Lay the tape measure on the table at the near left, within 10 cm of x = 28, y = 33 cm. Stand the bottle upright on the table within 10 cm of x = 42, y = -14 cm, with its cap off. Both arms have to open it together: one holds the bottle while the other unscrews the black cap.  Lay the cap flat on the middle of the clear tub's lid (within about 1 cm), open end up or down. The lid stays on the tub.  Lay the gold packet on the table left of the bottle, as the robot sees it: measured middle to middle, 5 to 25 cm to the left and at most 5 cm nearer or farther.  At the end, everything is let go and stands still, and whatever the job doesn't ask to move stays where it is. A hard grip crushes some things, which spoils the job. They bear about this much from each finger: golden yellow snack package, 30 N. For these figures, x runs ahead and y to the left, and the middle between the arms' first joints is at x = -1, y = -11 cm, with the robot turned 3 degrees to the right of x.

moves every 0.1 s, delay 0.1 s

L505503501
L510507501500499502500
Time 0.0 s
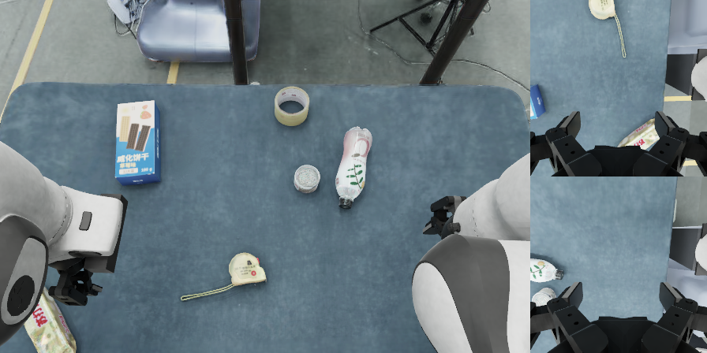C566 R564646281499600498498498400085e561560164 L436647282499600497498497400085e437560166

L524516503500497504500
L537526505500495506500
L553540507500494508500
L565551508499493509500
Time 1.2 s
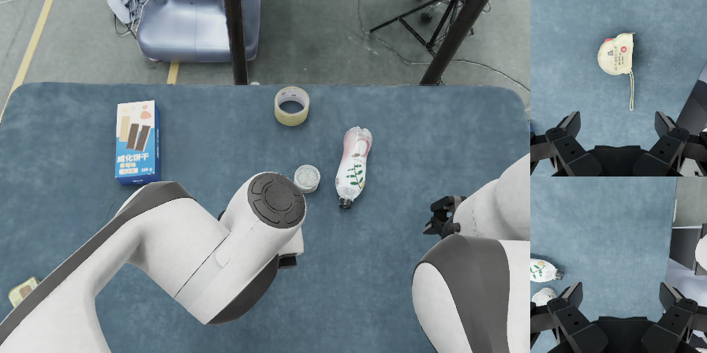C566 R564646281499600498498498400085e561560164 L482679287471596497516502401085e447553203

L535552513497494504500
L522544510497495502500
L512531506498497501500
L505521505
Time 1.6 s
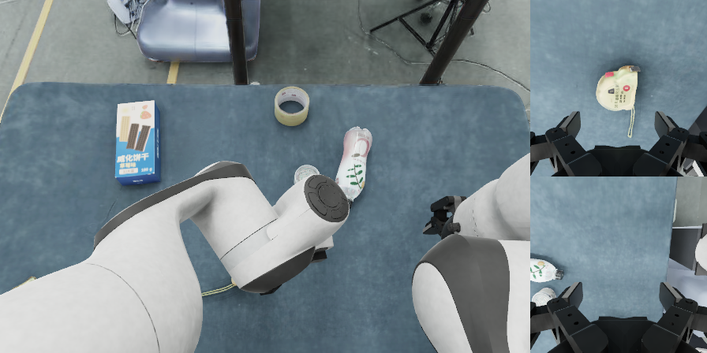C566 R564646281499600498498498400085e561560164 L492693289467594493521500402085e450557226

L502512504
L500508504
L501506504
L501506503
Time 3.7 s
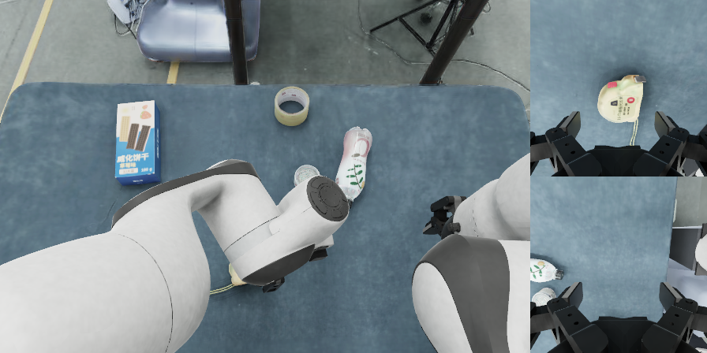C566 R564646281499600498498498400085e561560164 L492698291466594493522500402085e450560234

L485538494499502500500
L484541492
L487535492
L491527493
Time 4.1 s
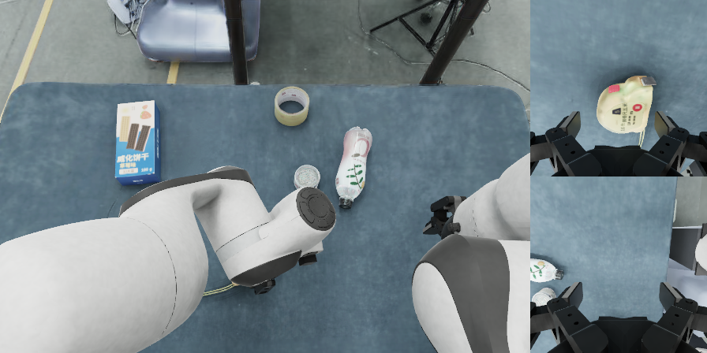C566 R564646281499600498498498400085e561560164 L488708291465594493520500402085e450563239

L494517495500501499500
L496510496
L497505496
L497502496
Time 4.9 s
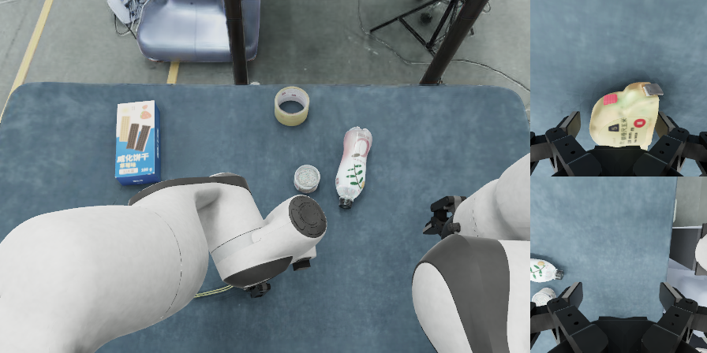C566 R564646281499600498498498400085e561560164 L486714290466594493519500402085e450565244

L498499497
L498498499
L499497501
L499496501
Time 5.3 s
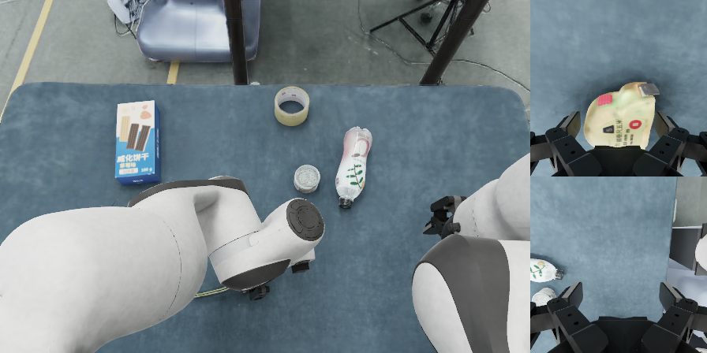C566 R564646281499600498498498400085e561560164 L486715289466594493519499402085e450565244

L499496501
L499497501
L499497500
L499498500
hold
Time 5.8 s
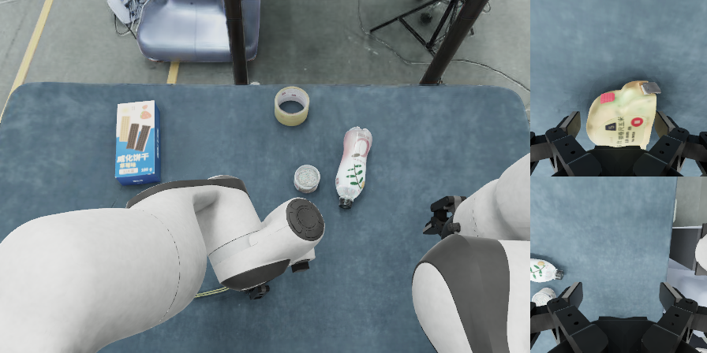C566 R564646281499600498498498400085e561560164 L486714289466594494519500402085e450565243

hold
hold
hold
L500501499499500500460
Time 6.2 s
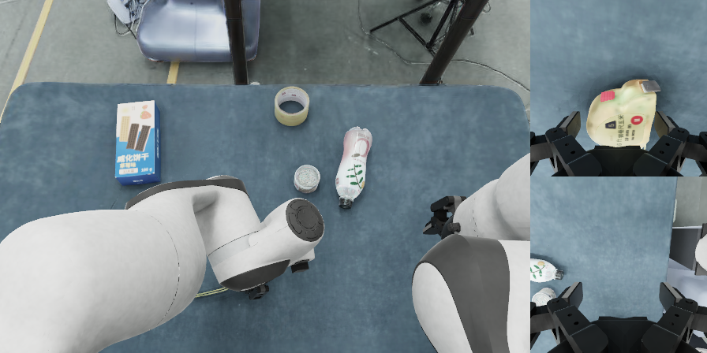C566 R564646281499600498498498400085e561560164 L486714289466594494519500402085e450565243

L500500500499500500460
L500500500499500500460
L500500500499500500460
L500500499499500500460
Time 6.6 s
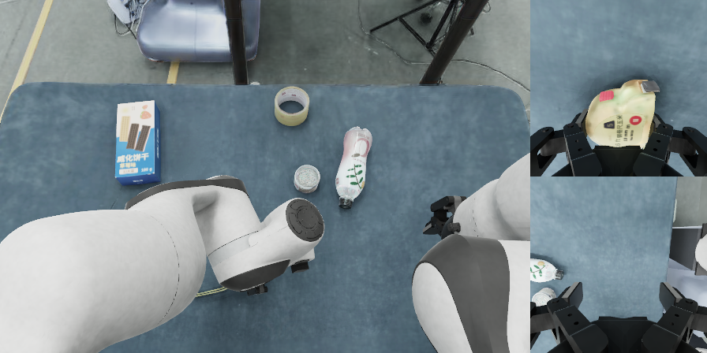C566 R564646281499600498498498400085e561560164 L486714289466594494519500402061e450565243

L500500500499500500460
L500494500499500500460
L500488500
L498470500499499500490
L496452499499498500490
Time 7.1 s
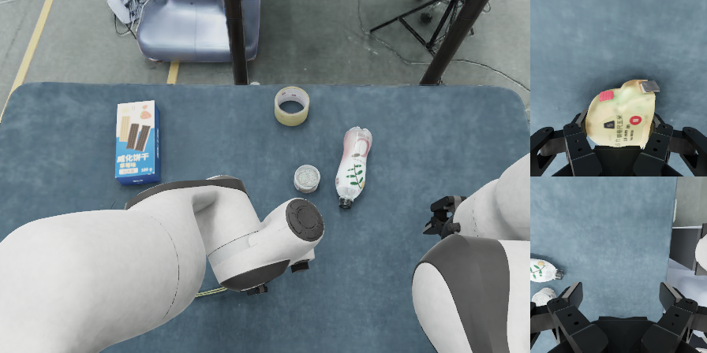C566 R564646281499600498498498400085e561560164 L486713289466594493519500402061e450564241

L479435499500490500490
L462424498501483500490
L438433496502473500490
L421445494502466500490
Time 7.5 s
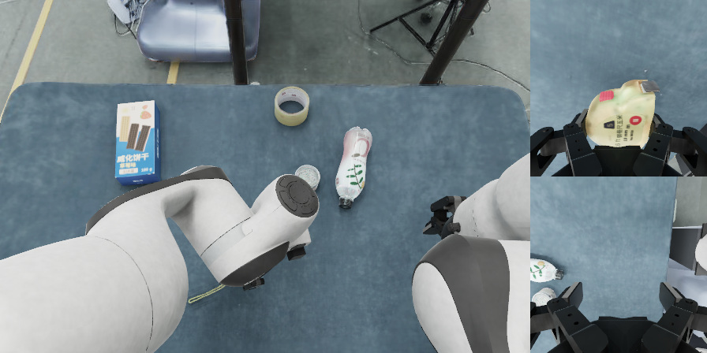C566 R564646281499600498498498400085e561560164 L481698290468594488532498405061e448558229

L411464492501460500490
L408479490500457499490
L411491490500456499490
L415498491500454499490
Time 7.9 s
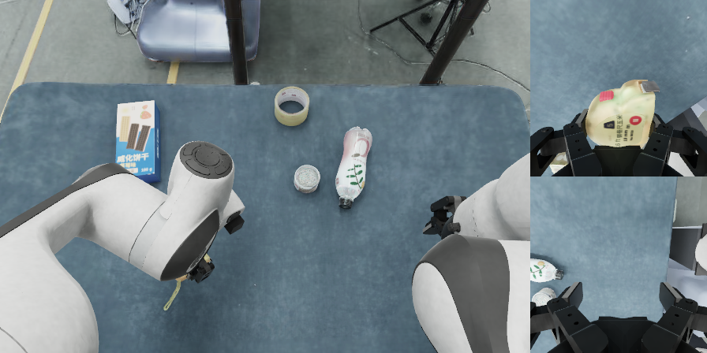C566 R564646281499600498498498400085e561560164 L454686288474594477567501425061e444553213

L419503492500454499490
L423505493500454499490
L427510494500456499490
L430516496500457499490
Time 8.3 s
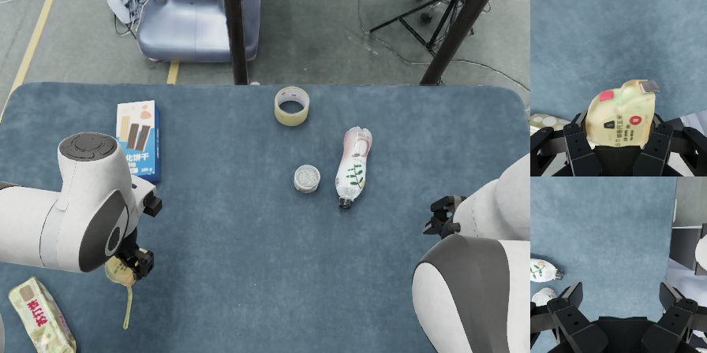C566 R564646281499600498498498400085e561560164 L426687284487594468593501463061e439553211

L437528499500460499490
L442539503500463499490
L456548507499471498490
L467553510499477498490
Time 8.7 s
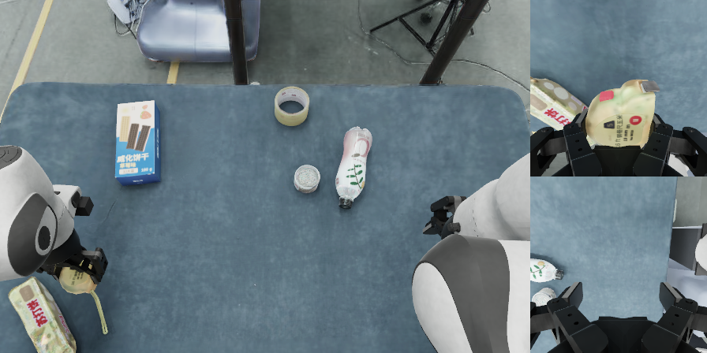C566 R564646281499600498498498400085e561560164 L405693280499594467600502501061e432553216

L481550512499485498490
L491547510498490499490
L497538510498494499490
L498529511499496499490
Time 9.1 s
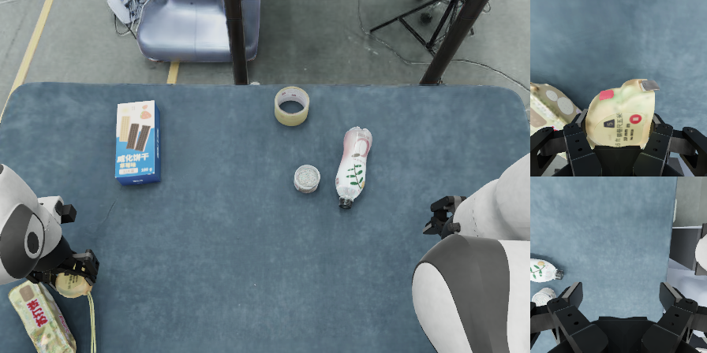C566 R564646281499600498498498400085e561560164 L399706279505594467599500516061e425557227

L497520511
L497515511
L497511510
L497509510
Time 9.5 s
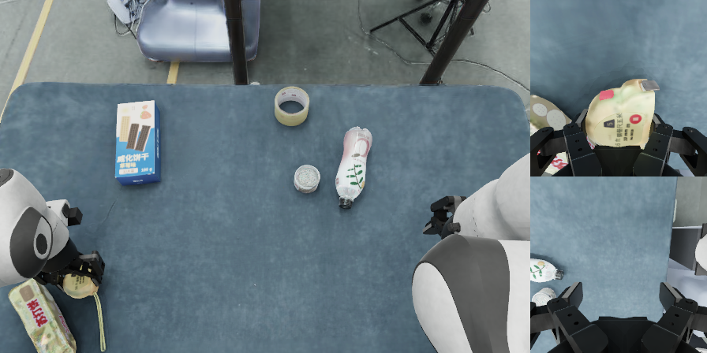C566 R564646281499600498498498400085e561560164 L399711280506594466598500517061e422559232

L497507509
L497507509
L497507509
L497507509
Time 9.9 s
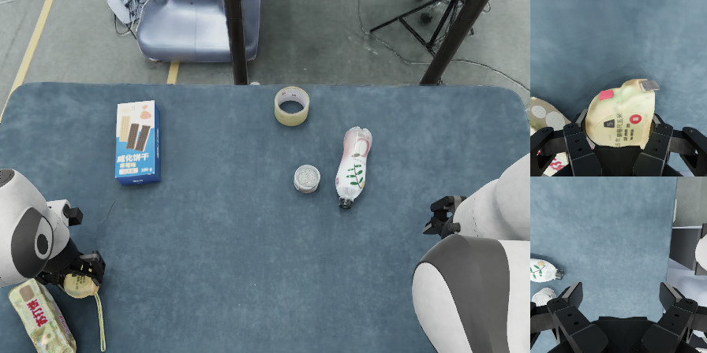C566 R564646281499600498498498400085e561560164 L399712280506594466598500518061e422560233

L497506508
L498505506
L499503503
hold
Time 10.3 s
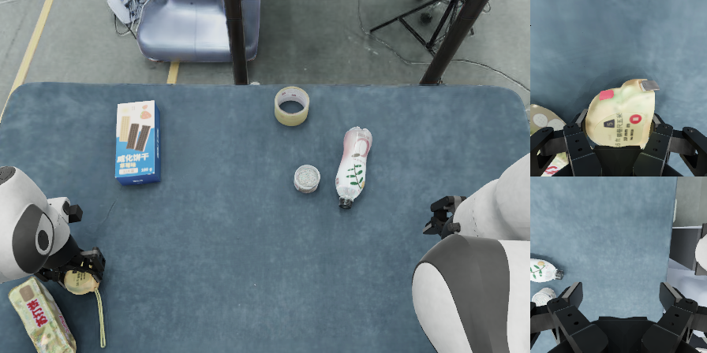C566 R564646281499600498498498400085e561560164 L398713282507594466598500519061e421561235

hold
L501497499
L501497499
L501497499
L501497499
L501497499
L501497499
L501497499
L501497499
L501497499
L501498498
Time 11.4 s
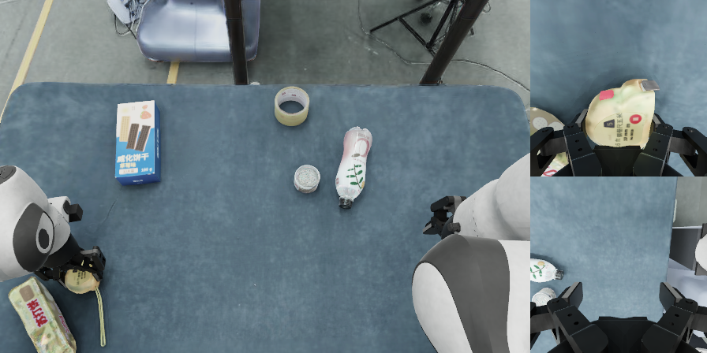C566 R564646281499600498498498400085e561560164 L398714283507594466598500519061e420562236

L501499498
L501499497
L501500497
L501500497
L501500497
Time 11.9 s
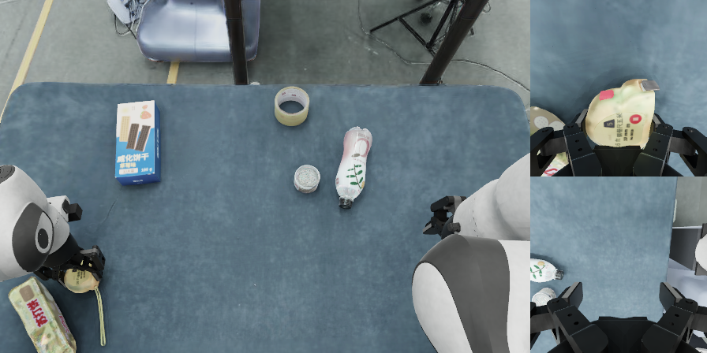C566 R564646281499600498498498400085e561560164 L398713283507594466598500519061e420561236

hold
hold
hold
hold
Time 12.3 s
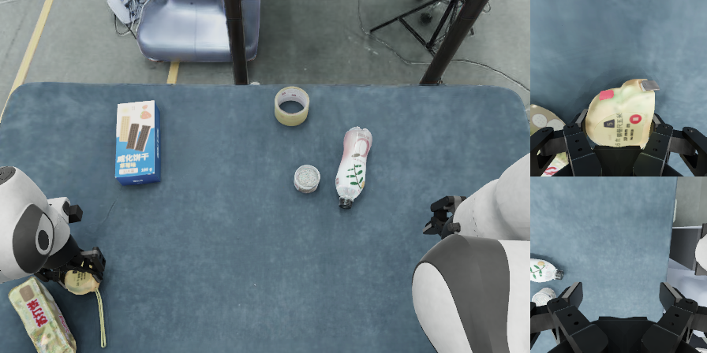C566 R564646281499600498498498400085e561560164 L398713282507594466598500519061e421561235

hold
L500500501500500500524
L500500501500500500524
L500500501500500500524
L500500501500500500519
